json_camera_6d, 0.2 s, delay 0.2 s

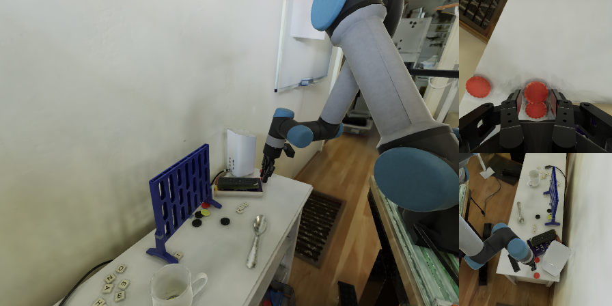R 153 102 981, -21 89 41, 0 42 -91, 40. Camera 525, 1 -91 -42
{"arm": {"position": [0.153, 0.102, 0.981], "rotation": [0.978, 0.188, 0.093, 0.005, 0.422, -0.906], "gripper": 0.040}}

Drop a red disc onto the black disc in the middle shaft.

{"arm": {"position": [0.159, 0.090, 0.964], "rotation": [0.972, 0.215, 0.095, -0.006, 0.424, -0.906], "gripper": 0.000}}
